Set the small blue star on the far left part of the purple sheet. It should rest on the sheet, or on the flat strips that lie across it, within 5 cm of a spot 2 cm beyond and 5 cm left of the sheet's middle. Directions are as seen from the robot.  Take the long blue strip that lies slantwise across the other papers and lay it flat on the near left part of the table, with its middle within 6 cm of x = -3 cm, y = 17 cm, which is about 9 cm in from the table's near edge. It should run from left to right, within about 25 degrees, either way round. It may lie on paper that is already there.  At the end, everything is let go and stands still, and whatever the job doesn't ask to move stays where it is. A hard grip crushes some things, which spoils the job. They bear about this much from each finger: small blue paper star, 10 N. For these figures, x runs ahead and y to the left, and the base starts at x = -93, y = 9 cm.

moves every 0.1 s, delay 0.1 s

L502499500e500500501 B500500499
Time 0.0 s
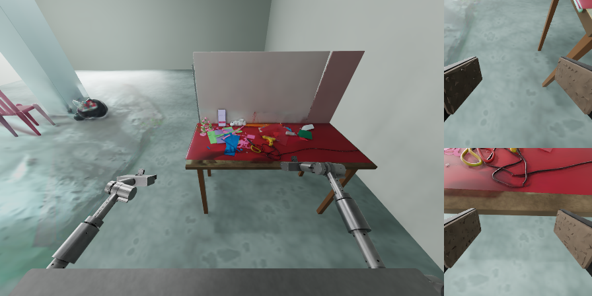C539 R601669416499568574600500502078e610628270 L391675398498566575600502500078e388630250 E500539

R502499500 L504499494497498500500e500500501
R502499500 L509494492495496499500e499500504
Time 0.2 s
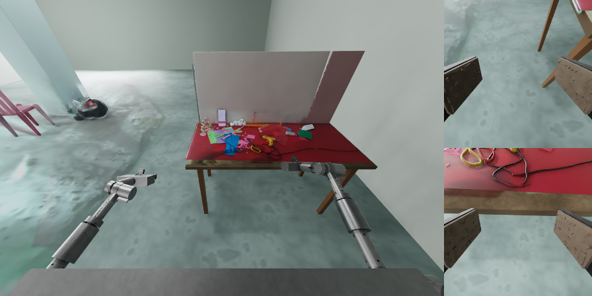C539 R601669416499568574600500502078e610628270 L392674397498567574600501502078e388630250 E500539

R502499500 L513488491494495499500e499499507
L515482488494493499500e499499509
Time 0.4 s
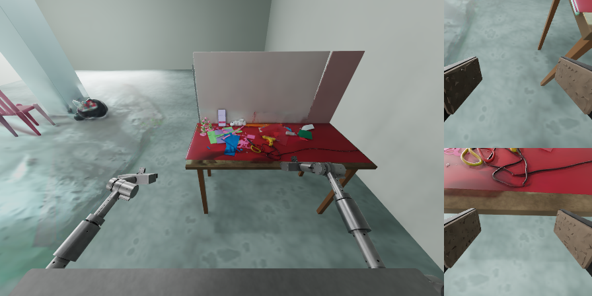C539 R601669416499568574600500502078e610628270 L395671396496570571600500505078e388630252 E500539

L516477485494491500500e499499510
L514474481494489500500e500499512
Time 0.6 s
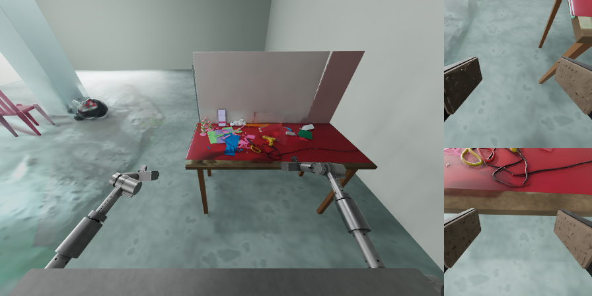C539 R601669416499568574600500502078e610628270 L399665394492573568599500512078e388629254 E500539

L512471478495487500500e500499512
L510470475496486501500e500498512
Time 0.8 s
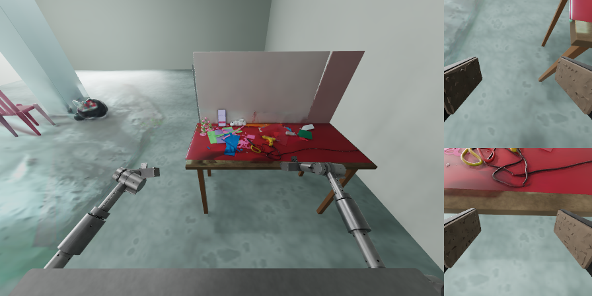C539 R601669416499568574600500502078e610628270 L402658389486575564598499522078e388629257 E500539

L507469473497486501500e500498512
L504471472498486500500e500498511
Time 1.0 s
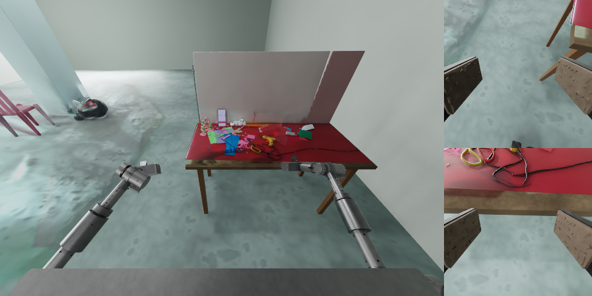C539 R601669416499568574600500502078e610628270 L404651384479576561595500532078e388629260 E500539

L502474474499486500500e500498509
L501479477500488500500e500499508
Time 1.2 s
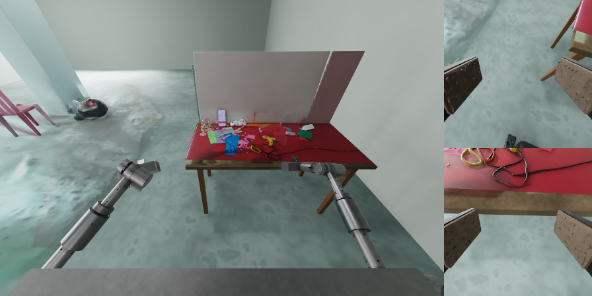C539 R601669416499568574600500502078e610628270 L405645379473577558591500542078e388628263 E500539

L500485481501491500500e500499504
L498493487500494501500e499499501
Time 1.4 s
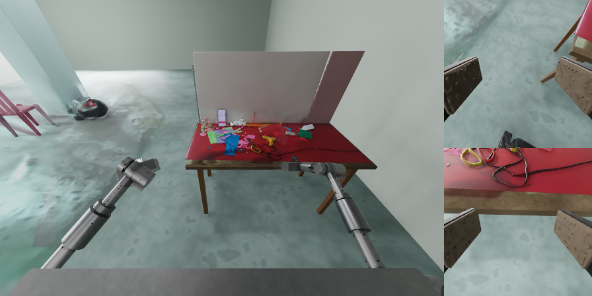C539 R601669416499568574600500502078e610628270 L406641375470576558588499548078e388628264 E500539

L498500494e500500501
L498502497
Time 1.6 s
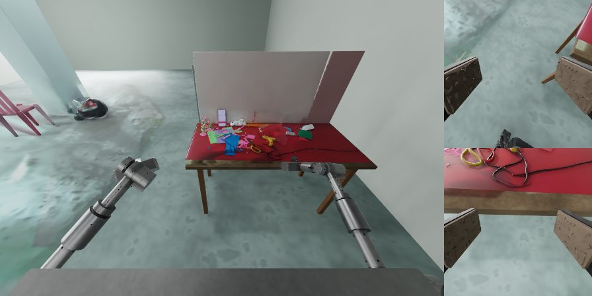C539 R601669416499568574600500502078e610628270 L406640374469576557587499549078e388628264 E500539

L497503497
L497504497
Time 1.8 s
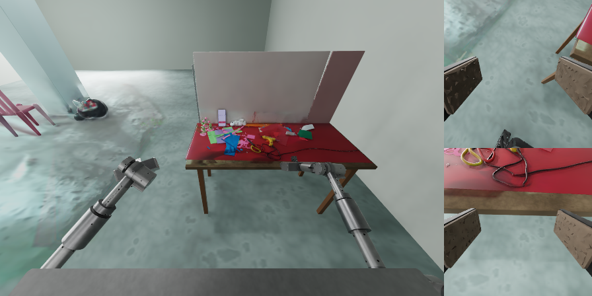C539 R601669416499568574600500502078e610628270 L405640374468576557587499549078e388628265 E500539

L498504497
L498503497
L498502498
L499502499
hold
B505499495
B510498490
B514497486
B517496484
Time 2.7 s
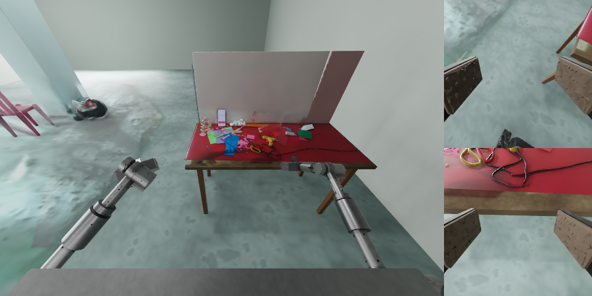C539 R603669416499568574600500501078e611628270 L406640376468576557587500549078e388628266 E500539

B518496483
B518496483
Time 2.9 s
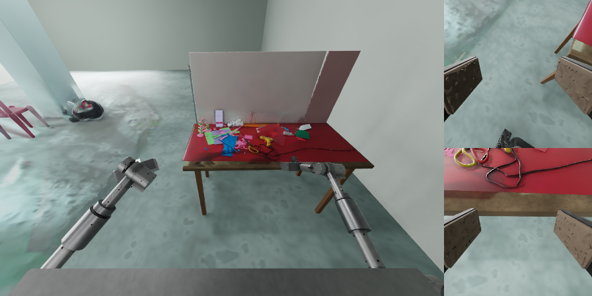C539 R602671413500568574600500500078e608631267 L405642375469576557588500548078e386630266 E500539

B519496483
B519496483
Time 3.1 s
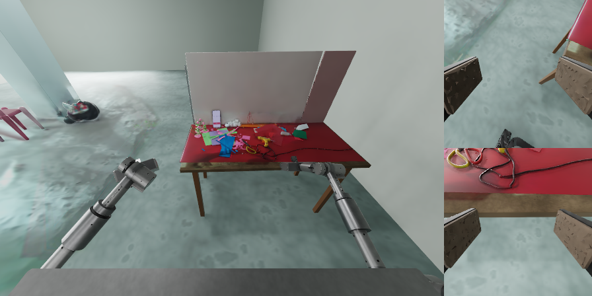C539 R601668414500568574600500500078e606627268 L404639377469576557588500547078e384627268 E500539

B519496482
B519496482
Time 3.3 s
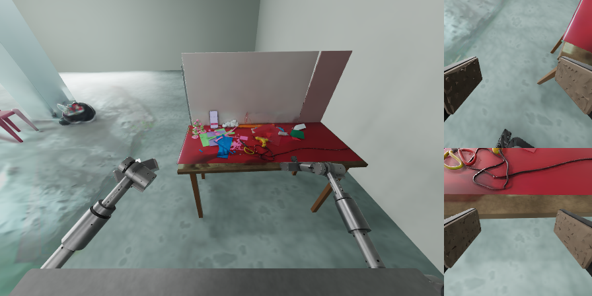C539 R601668415500568574600500501078e608628269 L404640377469576557588500548078e385627267 E500539

B518496482
B518496483
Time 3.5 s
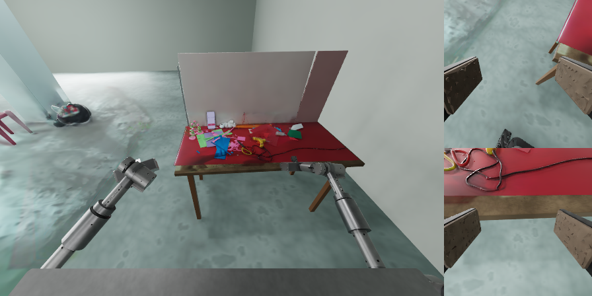C539 R600672411501568574600500499078e604632264 L402644375470576558588500547078e382631266 E500539

B518496483
B518496483
